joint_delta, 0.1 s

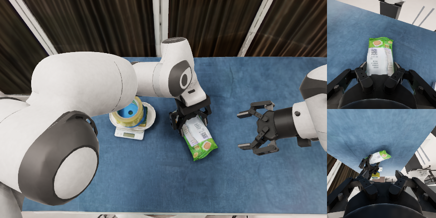R joints -19 -4 1 -146 51 117 -4, 410 -228 175, 4 71 -71, -100 6 0, 85. L joints -7 44 -25 -100 -12 120 88, 461 -109 30, -50 -25 -83, -45 89 0, 82. Camera 184 -13 848, 39 1 -92, 3 -100 0

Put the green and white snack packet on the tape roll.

R500500500500500500500501 L538431490464485454511488
